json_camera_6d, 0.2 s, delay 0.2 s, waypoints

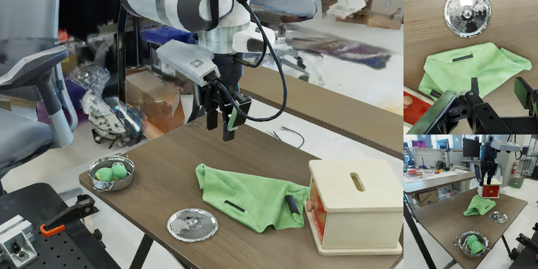R 35 -9 957, -1 86 51, -58 -42 70, 50. Camera 649, 0 -86 -51
{"arm": {"position": [0.035, -0.009, 0.957], "rotation": [-0.816, 0.285, -0.504, -0.579, -0.424, 0.697], "gripper": 0.050}}

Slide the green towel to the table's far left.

{"arm": {"position": [0.043, -0.011, 0.956], "rotation": [-0.807, 0.298, -0.510, -0.591, -0.408, 0.696], "gripper": 0.050}}
